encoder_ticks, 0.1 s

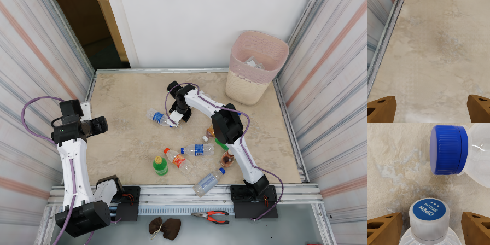R joints 39 141 121 -60 -5 -112, 397 30 34, 9 17 -98, 48 86 20, 52. L joints 18 56 62 -63 1 -1, 230 377 238, 54 17 -83, 30 -95 0, 63. Camera -166 0 962, 49 0 -87, -1 -100 -1
2491,3653,3427,1368,1992,770,52,2254,2681,2756,1336,2055,2041,63

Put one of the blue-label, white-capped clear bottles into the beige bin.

2496,3650,3406,1390,1995,768,44,2254,2681,2756,1336,2055,2041,64
